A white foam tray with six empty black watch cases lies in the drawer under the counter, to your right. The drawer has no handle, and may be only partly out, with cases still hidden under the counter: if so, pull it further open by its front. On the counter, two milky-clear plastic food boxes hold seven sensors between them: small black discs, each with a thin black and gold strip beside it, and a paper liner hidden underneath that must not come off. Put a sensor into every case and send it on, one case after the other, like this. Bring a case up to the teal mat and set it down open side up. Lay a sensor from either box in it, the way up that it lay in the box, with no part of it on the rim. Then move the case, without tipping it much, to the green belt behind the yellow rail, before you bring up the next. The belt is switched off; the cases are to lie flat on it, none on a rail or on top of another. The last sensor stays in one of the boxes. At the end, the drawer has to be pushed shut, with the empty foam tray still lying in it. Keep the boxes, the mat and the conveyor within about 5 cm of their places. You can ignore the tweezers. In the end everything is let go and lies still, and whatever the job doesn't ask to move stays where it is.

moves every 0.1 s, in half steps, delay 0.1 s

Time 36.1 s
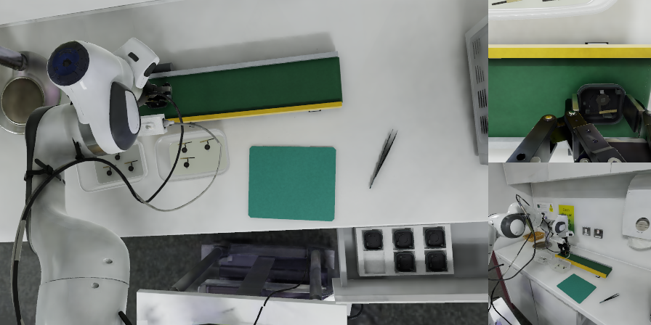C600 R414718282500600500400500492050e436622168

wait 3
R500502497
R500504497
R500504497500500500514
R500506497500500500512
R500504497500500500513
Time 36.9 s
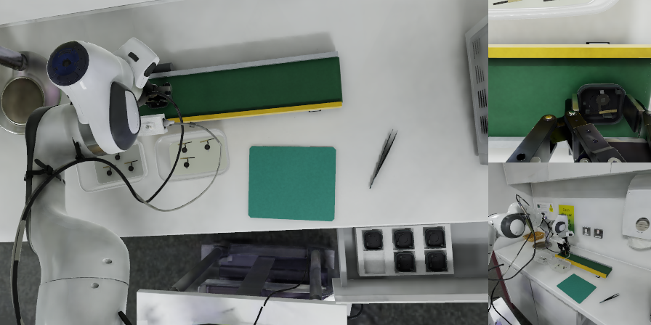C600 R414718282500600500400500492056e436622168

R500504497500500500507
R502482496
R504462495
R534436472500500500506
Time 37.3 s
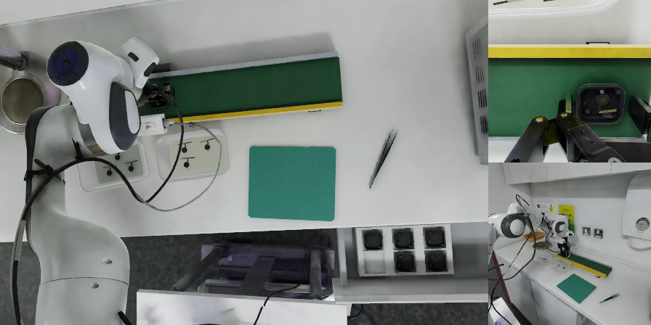C600 R414718282500600500400500492063e437621167

R562418447500500500506
R604432409
R634456376
R653480351
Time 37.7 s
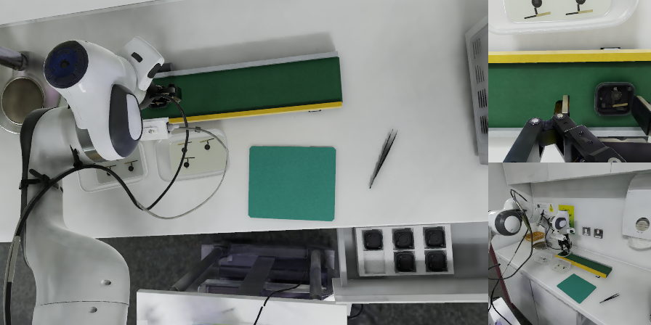C600 R425708276501600499400501494069e440615161

R657496343502494503500
R651502343505494504500
R646504342505494504500
R643502344508492504500
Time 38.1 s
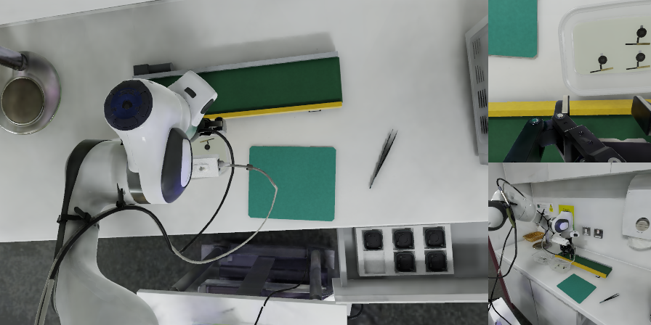C600 R451707257502600496400501495069e447605146

R641502348508492504500
R640500351508492504500
R639500352510494503500
R637500356510494503500
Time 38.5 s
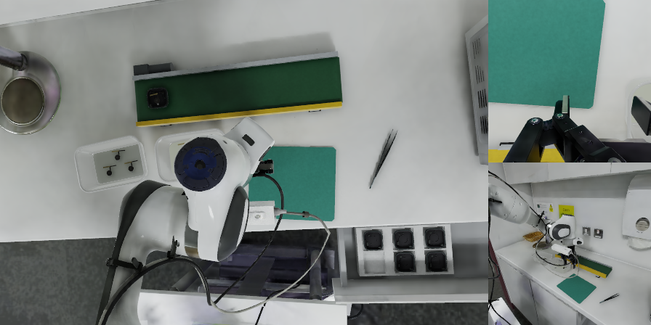C600 R475708237501600495400501495069e453599130

R636502359510492503500
R634502363510492503500
R635502368511492501500
R636506372511492501500
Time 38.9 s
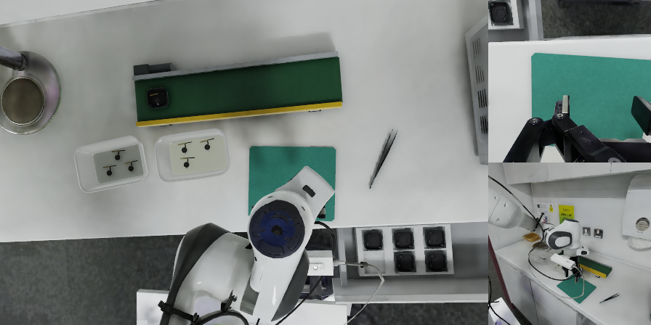C600 R498708216500600495400500496069e456597118

R637510376510492500500
R640528390510492500500
R641544401510492500500
R635582433509492498500
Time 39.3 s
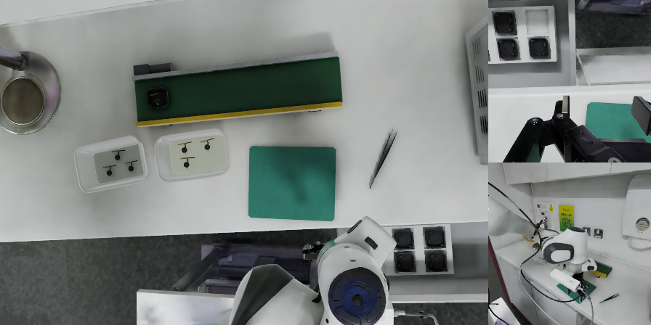C600 R521710198499600497400499496069e459597112

R632616461508492497500
R608656492505494496500
R591686510503494498500
R565696515500494497500
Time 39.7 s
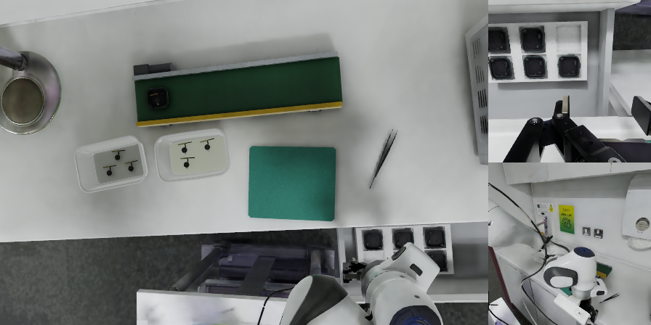C600 R536726192498600501400498495069e464599124

R548694513499494496500
R536668510498496494500
R526642510499496496500
R523608510
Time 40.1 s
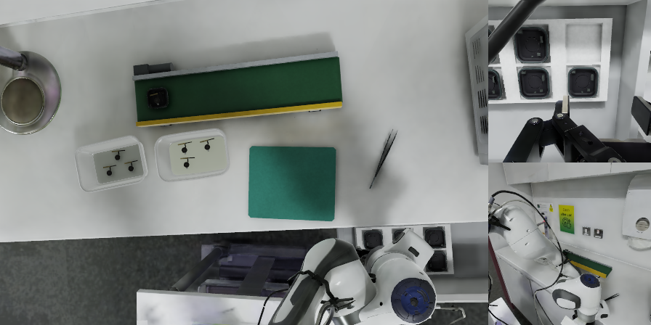C600 R540752192498600498400498494069e469607146

R521584511505496496500
R520560510505498496500
R516544508508498497500
R515534506508498497500
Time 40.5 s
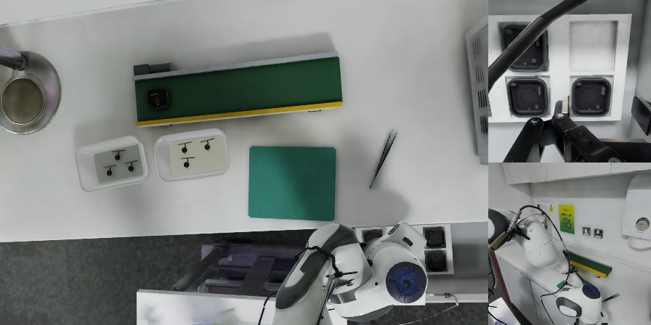C600 R541763193499600497400498493069e473613155

R512530506508498497500
R512522506506498498500
R511516504506498498500
R511510504508500497500
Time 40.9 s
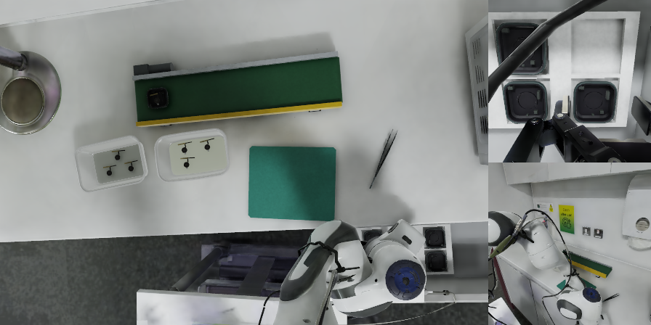C600 R541765193498600497400498493069e474615156

R511508504508500497500
R510508503508500497500
R508508504505498496500
R506506501
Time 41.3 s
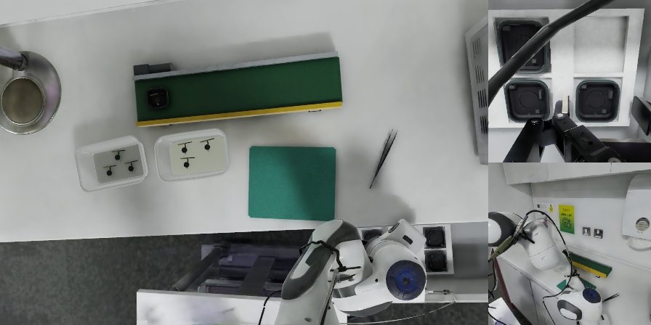C600 R542766194499600499400499493069e475615157

R503504500
hold
hold
hold
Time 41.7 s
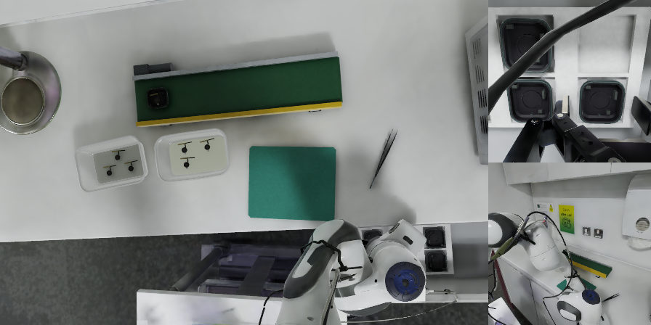C600 R543766194500600500400500492069e476616157

hold
R499500498500500500460
R499500498500500500460
R499500498500500500460
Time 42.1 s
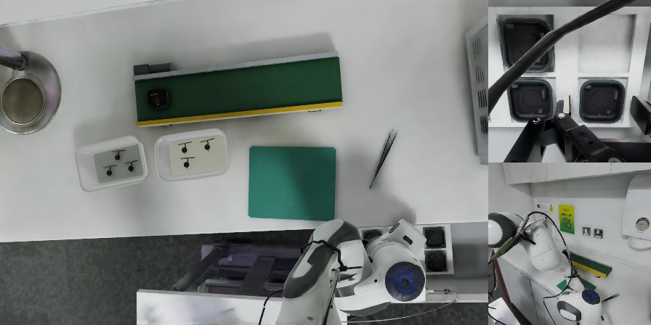C600 R543766194500600500400500492057e476616157

R499500498500500500460
R499500498500500500460
R499500498500500500460
R499500498500500500460
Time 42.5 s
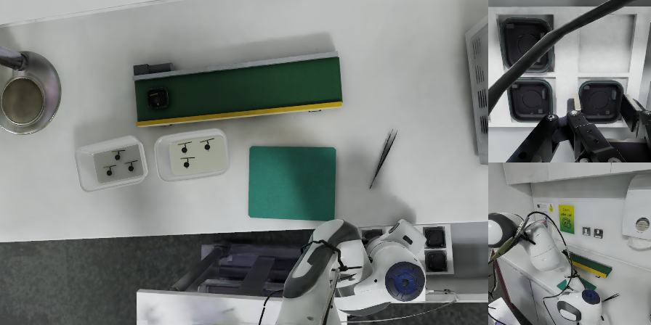C600 R543766194500600500400500492047e475616157

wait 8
R499478498
R499456498
R496408498
R493362498
R462322497501494504490
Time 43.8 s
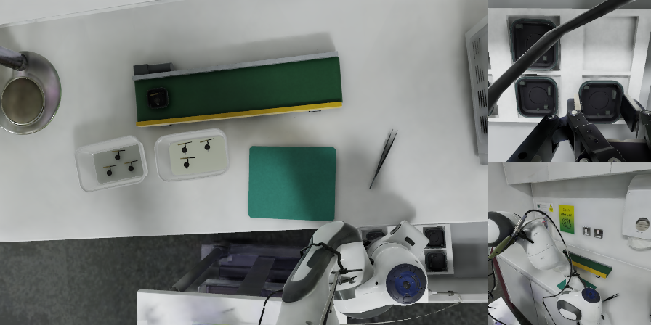C600 R545760194502600499400502491047e473612152

R432300494502486506490
R397298488501478507490
R373304482501472507490
R359320490499458506490
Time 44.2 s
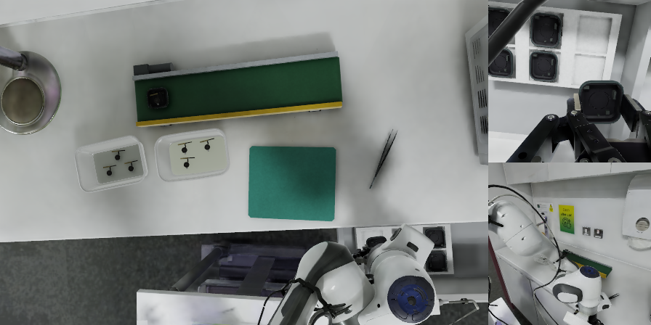C600 R537733195502600499402502478047e465601132

R356336500501448504490
R364370524500436503490
R377400544498426501490
R398438561497418500490
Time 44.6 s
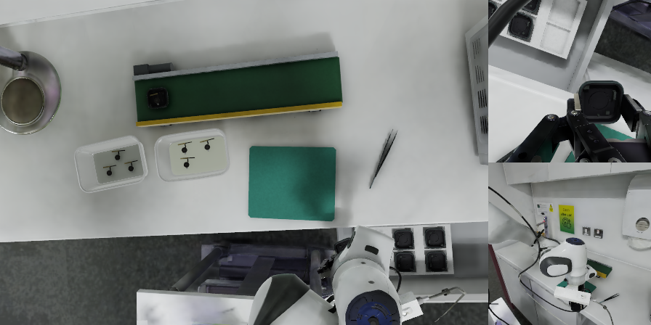C600 R517712200499600503414501449047e460597110

R417464572493414498490
R431482581492414496490
R440488592492414496490
R445498598490414497490
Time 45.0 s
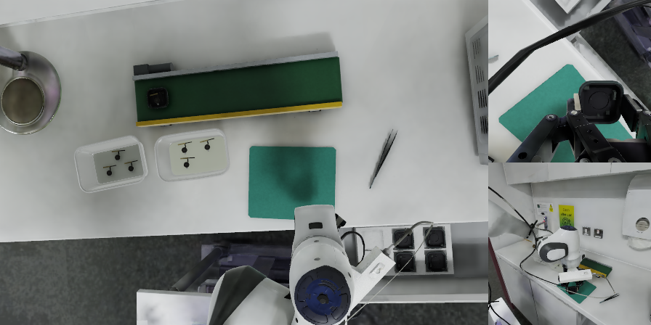C600 R503709212500600504445503417047e459597110

R447508604490414497490
R453532602490416497490
R456552600492418496490
R473572579492436496490
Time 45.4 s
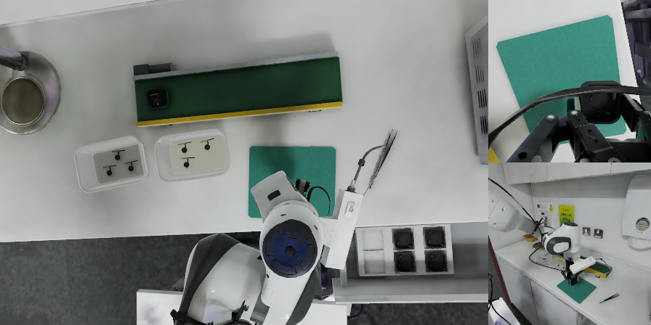C600 R492712225498600503486502401047e458597121

R489586561494452495490
R503576540496472495490
R511558527496484495490
R510532520498492497490
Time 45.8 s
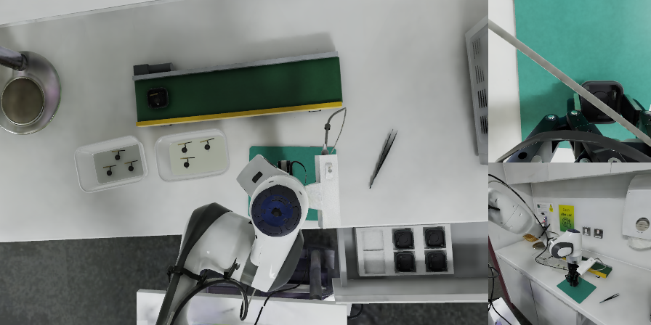C600 R490724230499600500507501400047e455599132

R509512518
R506502518
R505498516
R505498516
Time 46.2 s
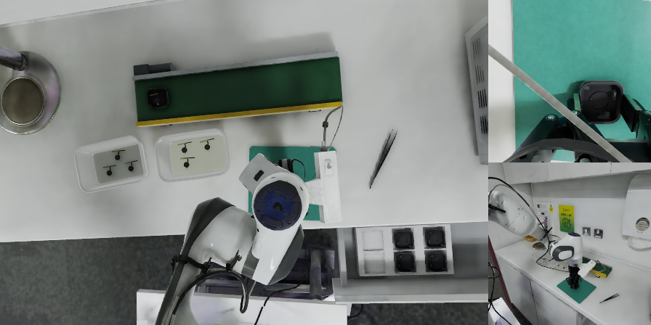C600 R490727231499600500509500400047e455600136

R505498516
R505498516
R505496516
R505496516
R505498514
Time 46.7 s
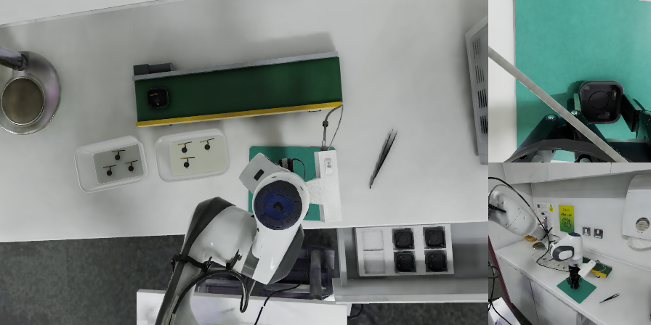C600 R491726232500600501509501400047e455601136

R502498509
hold
hold
R499498496
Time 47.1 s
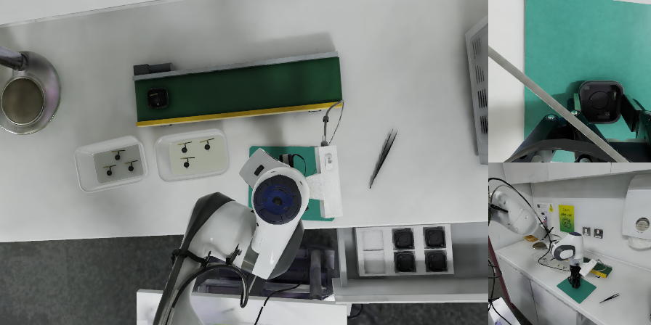C600 R491727234500600501509501400047e454601138

R499498493
R499498493
R501498494
R499498496
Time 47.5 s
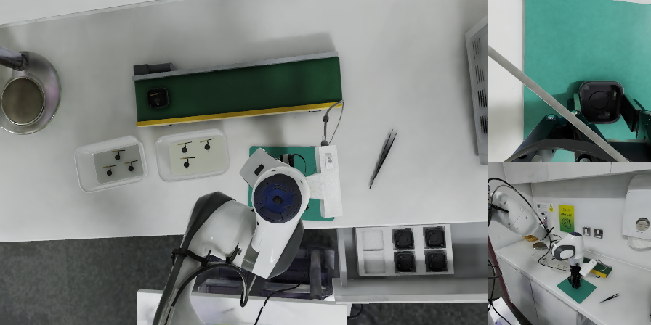C600 R491727233500600500509500400047e454601138

R498498497
R499498498
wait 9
R499500498
R499504498
R499504498500500500518
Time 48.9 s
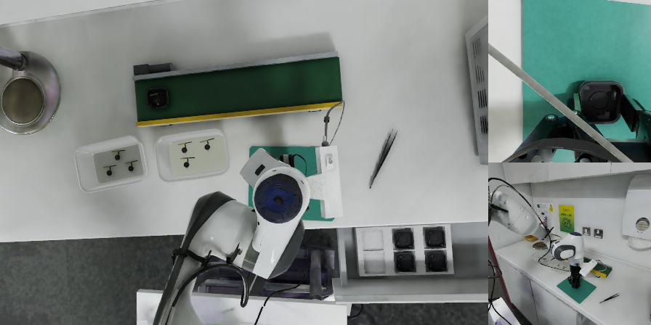C600 R491727233500600500508500400047e454601138

R499504498500500500518
R499504498500500500518
R499504498500500500512
R499484498
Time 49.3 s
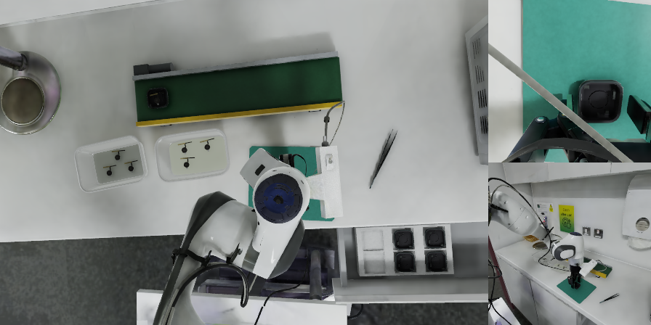C600 R491727233500600500508500400065e454601137

R499464498
R485424504500510500500
R475390510500520500500
R449392522500540497466
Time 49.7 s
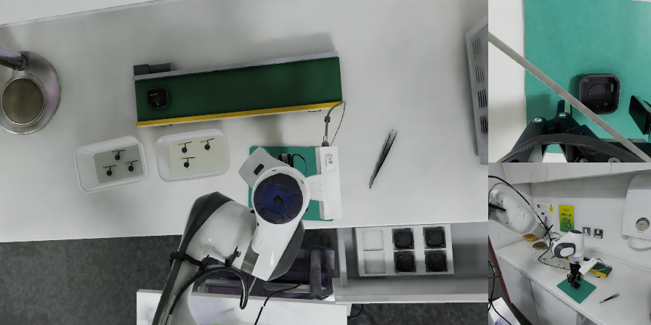C600 R489720234498600500503500400065e455600134

R428406531500558497466
R411444536499570496469
R407476539498578494478
R406500542495580494487
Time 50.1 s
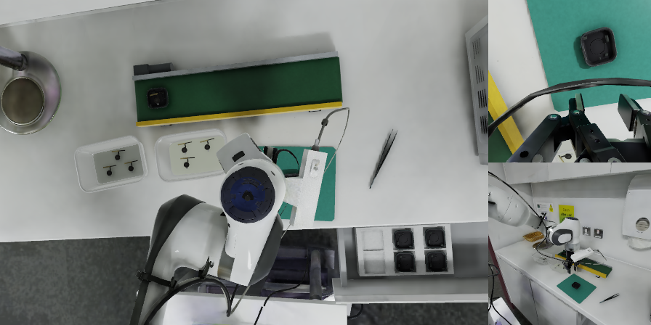C600 R476707238497600502470500405034e454598129

R410512544495582494500
R412516550495582494500
R413520554495584494500
R410522557495584494500
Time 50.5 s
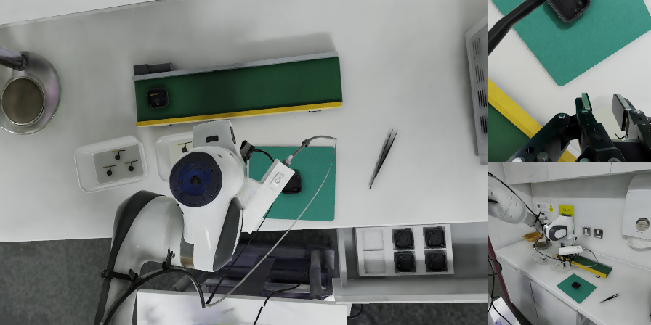C600 R460707243498600501433499426030e451599132

R408524558496584495500
R414524556498576497500
R422524553498570497500
R443520544498554497500
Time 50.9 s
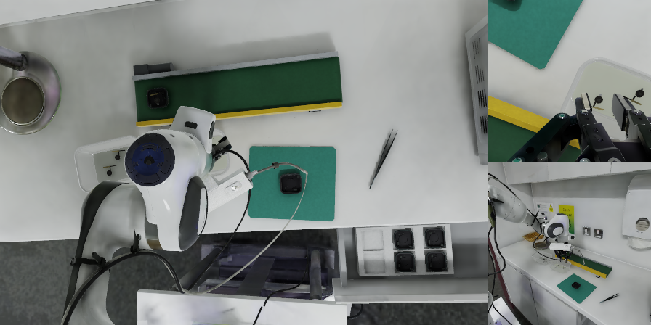C600 R446709249499600501409499458030e447601136

R461518538498540497500
R479516529498524497500
R493514521496514498500
R498514514497506500500
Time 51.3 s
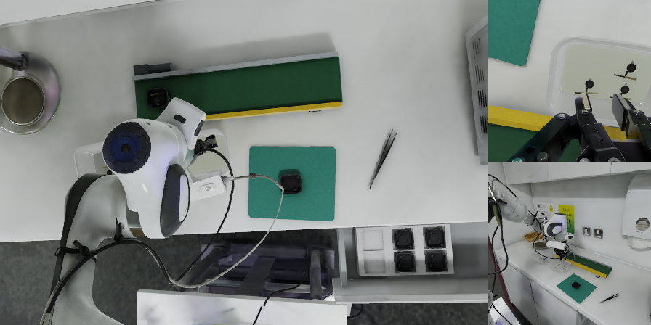C600 R441709252499600501404500473030e445602140

R500514513
R501514512
R503514510
R503512510
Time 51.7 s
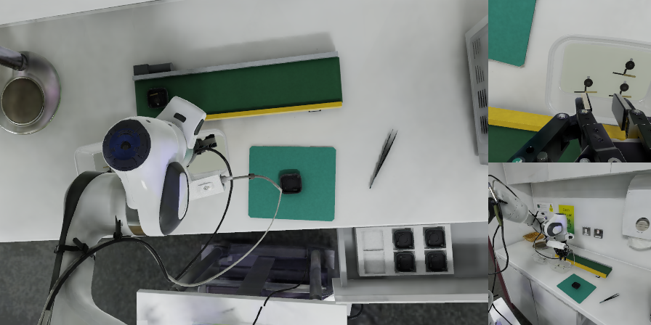C600 R441710253499600501403499474030e445602141

R502510509
R502504506
hold
hold
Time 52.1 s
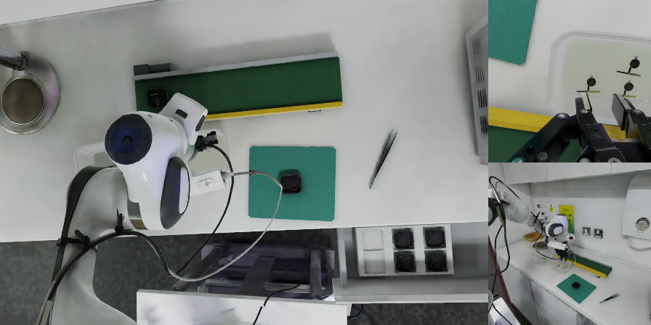C600 R441711254500600500403500475030e444603142

R499496498
R498498497
R499498496
R499498496
R500498497
R500498497
R500498497
R500498497
R500498497
R500498497
R500498497
R500498497
R500498497
R500498497
R500500497
hold
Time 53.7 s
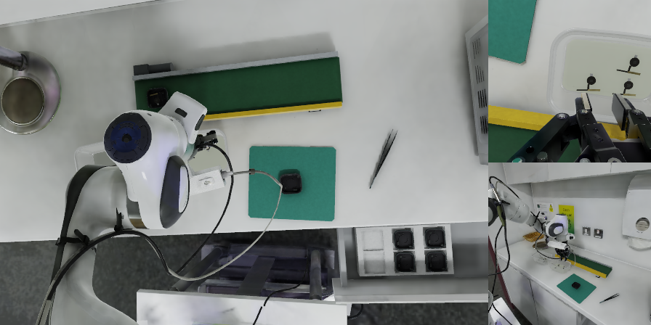C600 R441711254500600500403500475030e444603142

R500502497
R500502497
R500516497
R500530497500502500500
R502550499
R501566504502504499500
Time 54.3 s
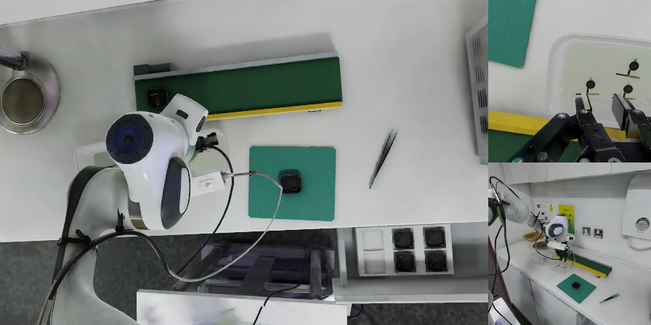C600 R441713252499600498403499475030e444603143

R501576512
R501580517
R500568520
R500554523
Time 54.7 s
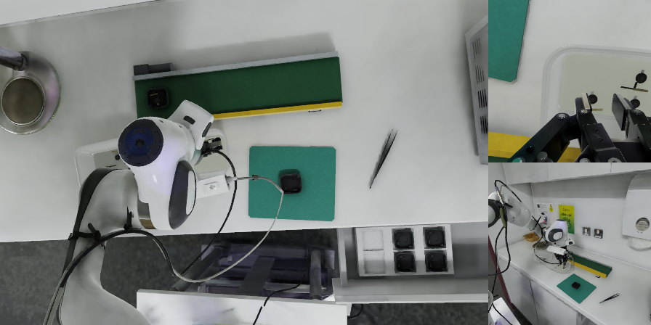C600 R441722251499600497403499477031e443604145

R500538523506500498500
R500526523506498498500
R500518520506498498500
R500514520
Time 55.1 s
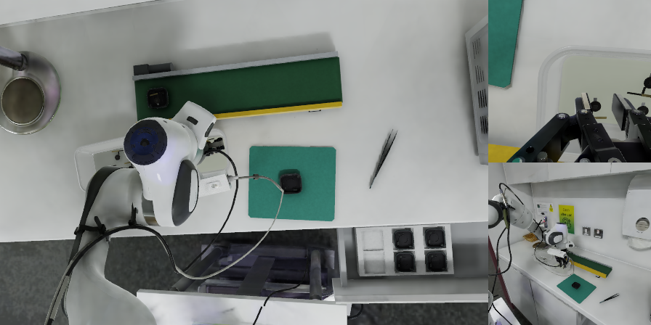C600 R441725251500600497403499477031e442605147

R500514520
R500514520
R502514519
R502514516
R501510512
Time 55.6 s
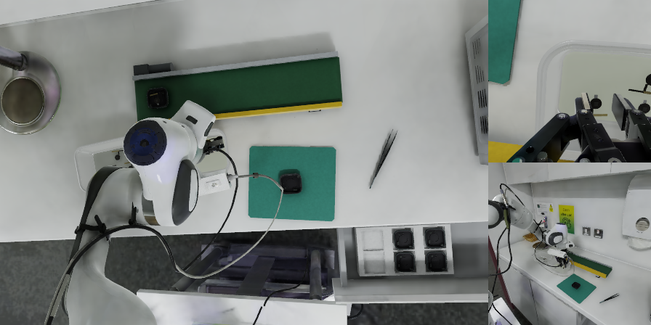C600 R441726253500600499403500477031e442606148

R501506507
R501500504
R501496504
R501496502
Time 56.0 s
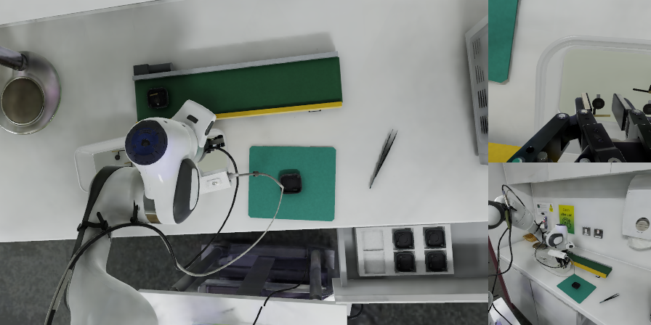C600 R441728253500600500403500476031e442606149

R501496502
R501496502
hold
hold
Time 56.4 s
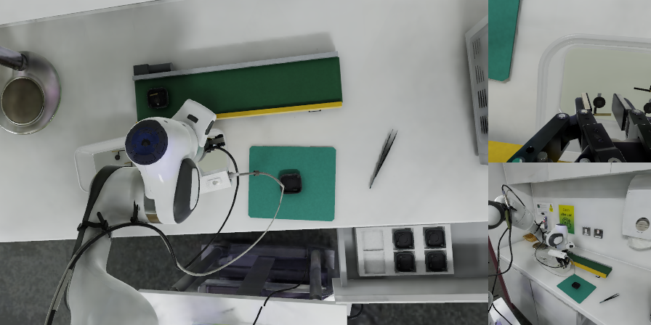C600 R441727254500600500403501476031e442606149

hold
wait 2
R499504498498500501493
R499510498498500501493
R499512498498500501494
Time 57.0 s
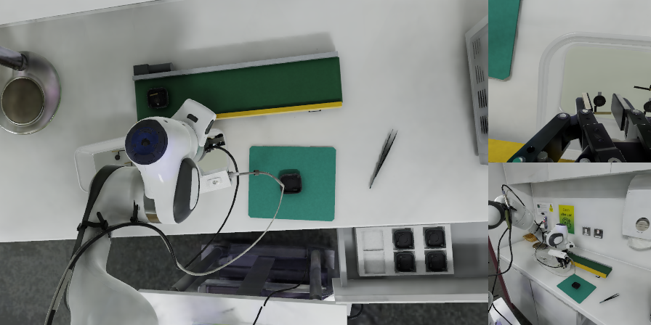C600 R441727254500600500403501476023e442606149

R499512498
R499510498
R497506500
R497504500501502502477
